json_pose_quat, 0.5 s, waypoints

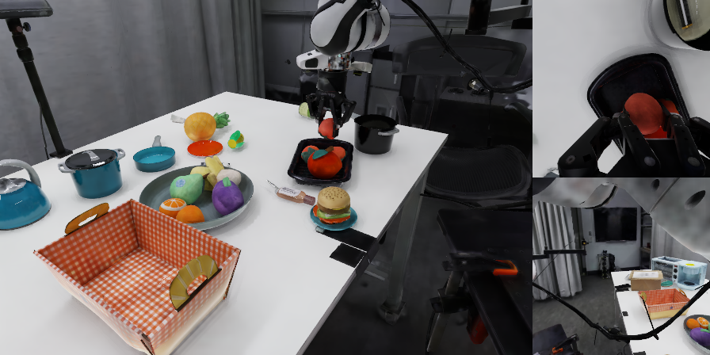R 423 -530 79, 0 2 -100, -84 55 1, 42. Camera 464 398 458, 12 -86 -49, -99 -13 -3
{"arm": {"position": [0.423, -0.530, 0.079], "rotation": [0.006, -0.475, 0.880, 0.008], "gripper": 0.042}}

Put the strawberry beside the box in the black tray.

{"arm": {"position": [0.426, -0.542, 0.044], "rotation": [0.004, -0.476, 0.879, -0.002], "gripper": 0.002}}
